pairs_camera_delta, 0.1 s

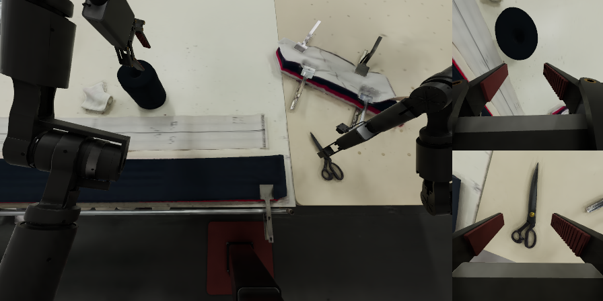R 391 -3 706, -1 28 96, 87 -47 15, 84. L -260 -294 583, -4 4 100, 24 -97 5, 67. Camera 742, 2 -29 -96

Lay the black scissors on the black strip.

R: position x=+5 y=+4 z=+3 rotation rx=+0.0 ry=+0.4 rz=+1.4 grip=+1 | L: position x=-4 y=+2 z=+1 rotation rx=-0.1 ry=-0.1 rz=-0.3 grip=+1
